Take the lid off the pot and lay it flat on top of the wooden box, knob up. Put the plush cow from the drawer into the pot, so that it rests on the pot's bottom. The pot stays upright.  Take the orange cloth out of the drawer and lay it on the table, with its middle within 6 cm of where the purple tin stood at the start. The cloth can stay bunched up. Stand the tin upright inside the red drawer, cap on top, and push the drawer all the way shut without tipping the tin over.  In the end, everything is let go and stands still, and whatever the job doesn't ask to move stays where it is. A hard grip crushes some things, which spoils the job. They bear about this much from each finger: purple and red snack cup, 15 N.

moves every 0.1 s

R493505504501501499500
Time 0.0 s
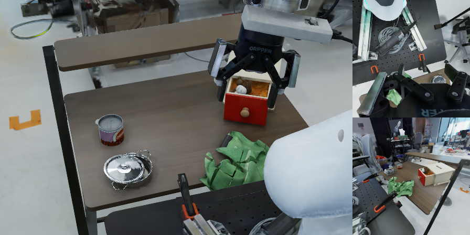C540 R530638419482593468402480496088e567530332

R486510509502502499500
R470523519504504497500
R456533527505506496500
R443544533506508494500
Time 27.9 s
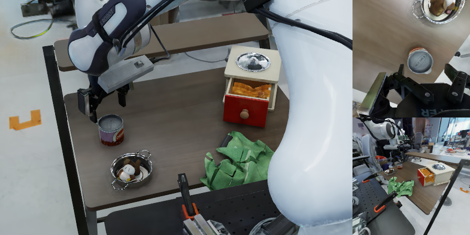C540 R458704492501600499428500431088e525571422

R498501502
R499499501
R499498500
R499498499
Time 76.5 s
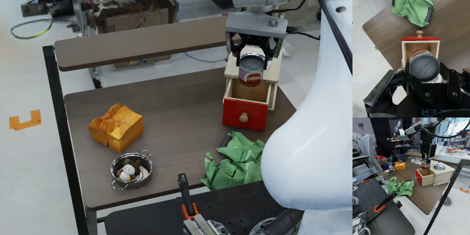C540 R549681513502600501403502523065e554549414

R499510502
R498511503
R497509504
R497508505
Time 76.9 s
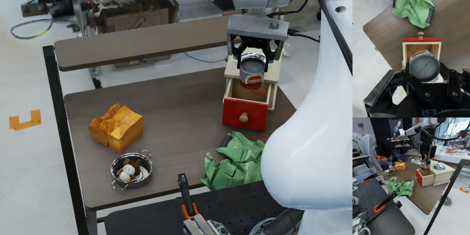C540 R549682512502600500403502523065e554550415

R497506505
R497505506
R497505506
R497505506
R498505506
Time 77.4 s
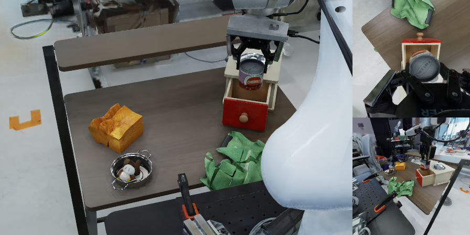C540 R549683512500600499403500523065e554550415

R499504506
R500502505
R500501504
hold
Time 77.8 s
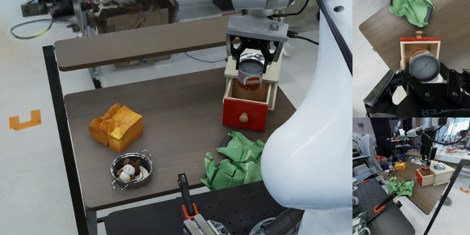C540 R549684514499600500403500523065e554551416

hold
hold
R500499498
R500499498
R500499498
R500499498
R500499498
R500499498
R500499498
R500499498
R500499498
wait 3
R500506498
R500513498
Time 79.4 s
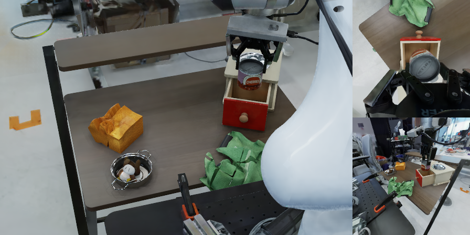C540 R549684514499600499403500523065e554552417

R499522497
R499530498
R499536501
R499538504
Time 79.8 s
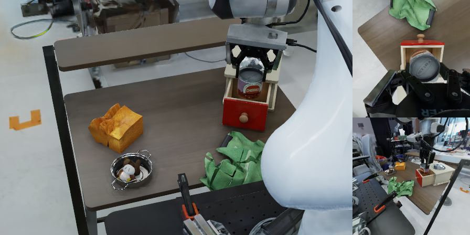C540 R549691512500600497403500523065e554554419

R499538506503500500500
R498537507503500500500
R498536509503500500500
R498536509503500500500
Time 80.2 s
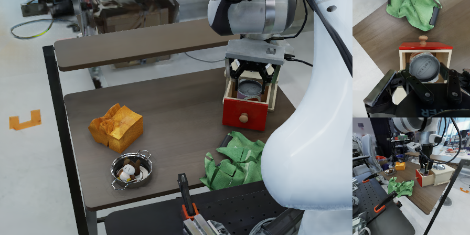C540 R549700511500600497403501523065e554559422

R498533510503500500500
R498530510503500500500
R498524510503500501500
R498520509503500501500
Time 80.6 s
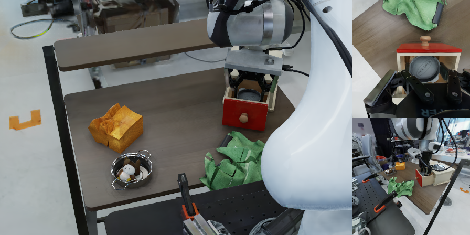C540 R549707511500600497403501523065e553563425

R498516509503500501500
R498513509504500500500
R498510509504500500500
R498508509503500500500
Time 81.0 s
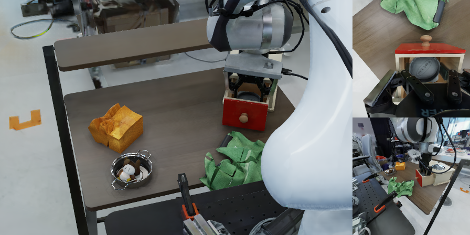C540 R549709511500600497403501523065e553565426

R498507508503500500500
R498506508503500500500
R498506507
R498505504
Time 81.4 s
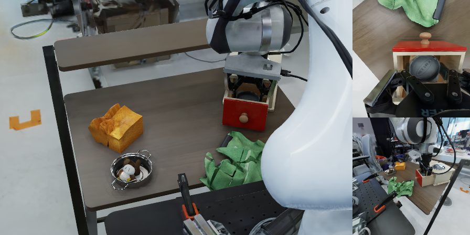C540 R549710513500600499403500523065e553566427

R499503502
hold
hold
hold
R500500499500500500507
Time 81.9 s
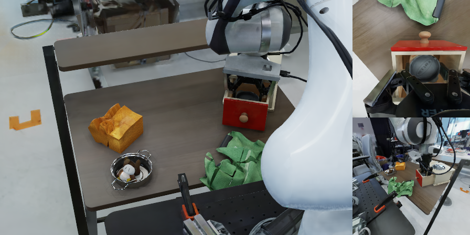C540 R549710513500600500403500523066e553566427

R500500499500500500507
R500500499500500500505
hold
R500490499
R500481499
R500467499
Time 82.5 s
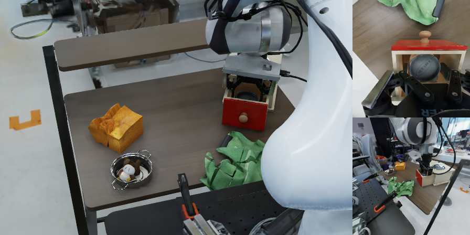C540 R549710514500600500403500523072e553566427

R500453498
R500447491503500499478
R499446481505500499478
R495458461507500498480
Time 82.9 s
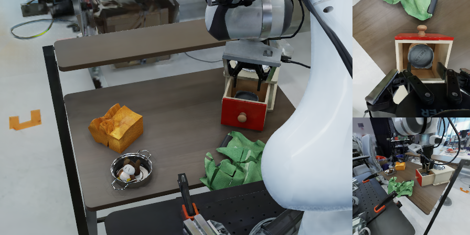C540 R548699516500600506403499522055e552559422

R493470445510501497490
R492485435511501496500
R491493431511501496500
R494508443512500496500
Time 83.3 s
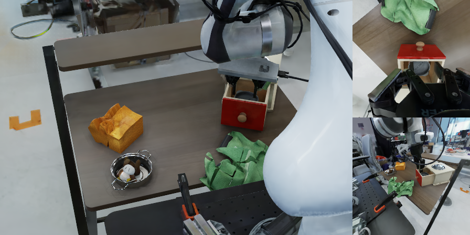C540 R545697503504598518403500523049e547551415

R496520457512500497500
R500531474511500497500
R502539487511500497500
R504535503510500497500
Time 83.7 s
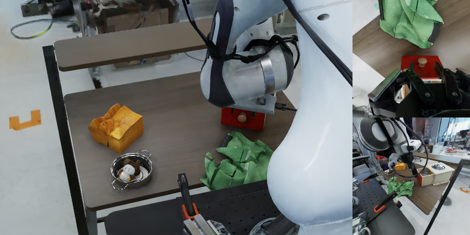C540 R544705495507595530403500523049e540554415

R505529514510500497500
R507517525510500498500
R507507534510500498500
R508502538510501498500
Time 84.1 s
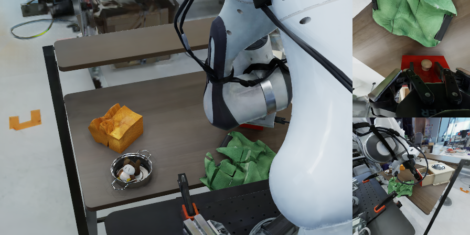C540 R546710501510591539403501522049e534562421

R507500539510501498500
R506500539510501499500
R506501538510501499500
R507502538509501499500
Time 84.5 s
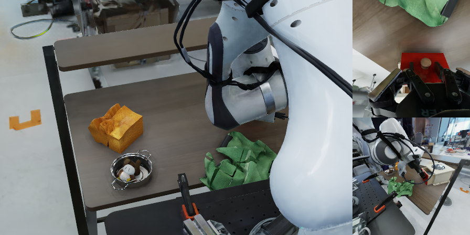C540 R549710512511587548403500523049e532568423

R507503538509501498500
R506503535509500498500
R504503531508500498500
R503504524506500499500
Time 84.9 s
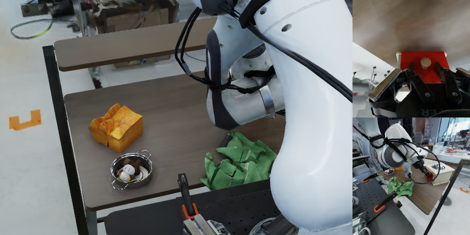C540 R551710521514582555403501523049e530574426

R502503519505500500500
R501502514503501500500
R501501511
R501501507
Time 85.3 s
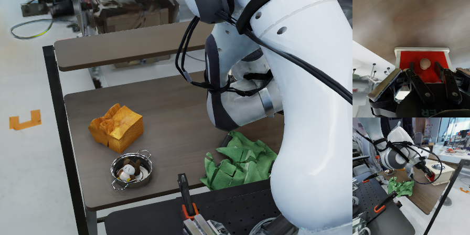C540 R552710525514580558403501522049e529577427

R500501505
R500501502
R500501502
R500501502
R500501502
R500501502
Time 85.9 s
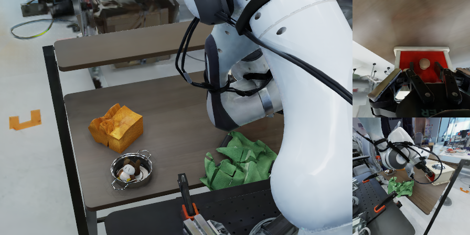C540 R551710525514580559403501523049e529578427

hold
hold
hold
hold
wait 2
